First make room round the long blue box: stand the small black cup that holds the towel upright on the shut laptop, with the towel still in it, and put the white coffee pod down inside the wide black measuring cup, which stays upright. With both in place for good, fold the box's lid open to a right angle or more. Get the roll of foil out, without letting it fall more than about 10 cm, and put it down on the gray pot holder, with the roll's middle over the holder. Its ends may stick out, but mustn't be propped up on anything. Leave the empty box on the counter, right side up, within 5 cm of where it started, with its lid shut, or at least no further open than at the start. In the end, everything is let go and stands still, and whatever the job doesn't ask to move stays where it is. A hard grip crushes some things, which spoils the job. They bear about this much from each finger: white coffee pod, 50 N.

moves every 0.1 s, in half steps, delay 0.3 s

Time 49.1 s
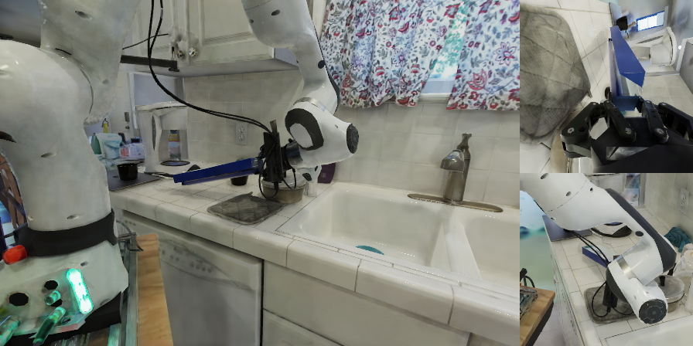C514 R495550460438535570489407536045e473438364

R607492420509510505490
R579514438514502501490
R551534457520496498490
R522532479517492498490
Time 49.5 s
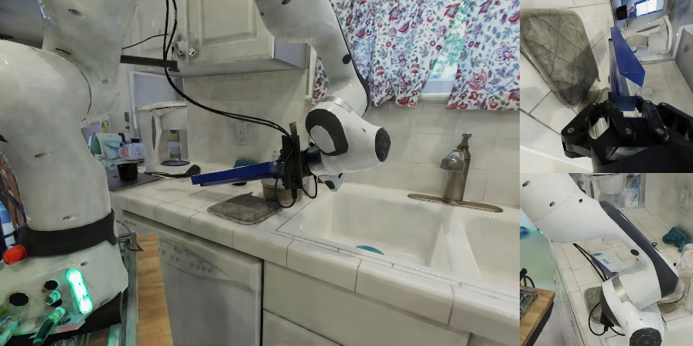C514 R511549446446534577493407535045e475439358

R507520495512490502490
R503504503507490504490
R503492503505492504490
R504486501503492503490
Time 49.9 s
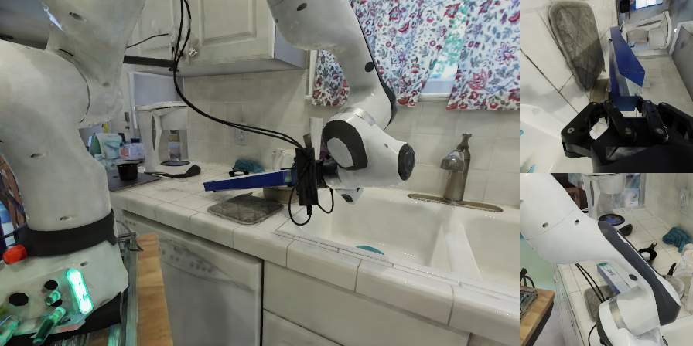C514 R519554439450530581491405530045e479443355

R503486500503492503490
R503490500502492504490
R503498500501496506490
hold
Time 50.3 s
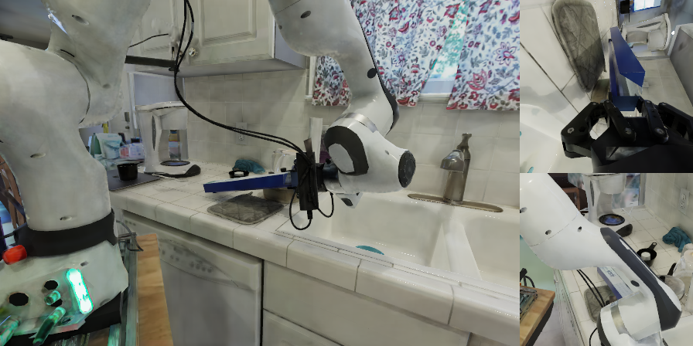C514 R519554439449529581490404528045e481445354

R500506500
R500504500
hold
hold
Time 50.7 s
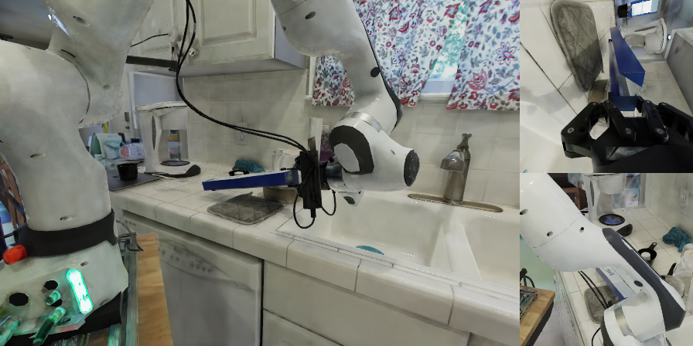C514 R519553439446527580491404526045e482446354

hold
hold
hold
hold
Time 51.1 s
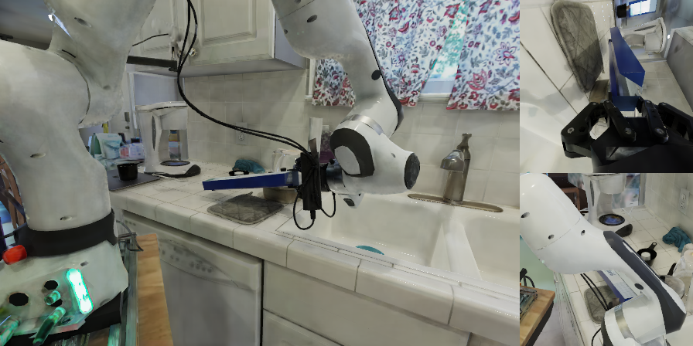C514 R519554439446527580492404527045e483446354

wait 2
R495498496509500492490
R491500495518498484490
R488502493528498479490
R485502490533500475490
R486502491533500478490
R491500495532502483490
